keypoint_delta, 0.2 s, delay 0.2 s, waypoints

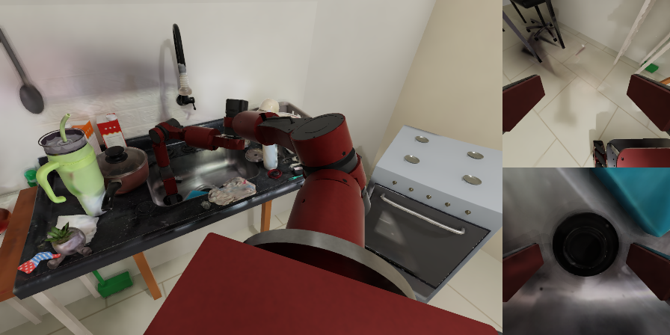R -331 706 745, 0 100 0, 45 0 -89, 92. L -558 735 -291, -71 65 28, 36 -2 93, 92. Base. Head -69 37. Camera 606, 1 60 80, 100 -1 0

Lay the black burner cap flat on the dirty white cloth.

R499504500498501504503500497 L500500501499500499499499498 E500500
